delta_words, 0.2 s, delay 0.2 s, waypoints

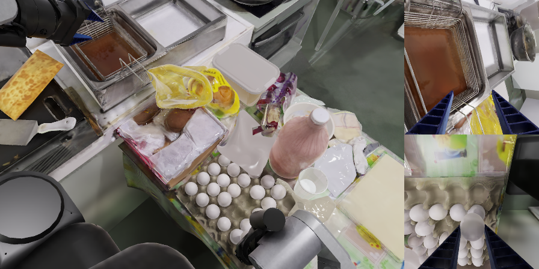R 122 716 80, -1 99 11, -74 7 -67, 39. L -308 483 612, 34 66 67, 70 -65 29, 64. Camera 821, 0 88 48, 100 0 0

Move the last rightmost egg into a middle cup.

R left 16 down 5 away 67 tipaway 0 close 9 L right 0 tipaway 0 open 1
